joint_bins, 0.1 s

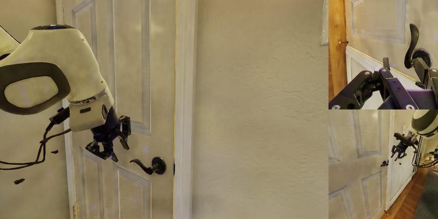R joints 7 18 -3 -118 28 165 67, 710 41 206, 50 14 -86, 87 -2 50, 43. Camera 421 -342 390, 79 60 -12, 60 -80 1

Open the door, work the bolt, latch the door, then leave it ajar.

130 130 126 130 128 129 132 126
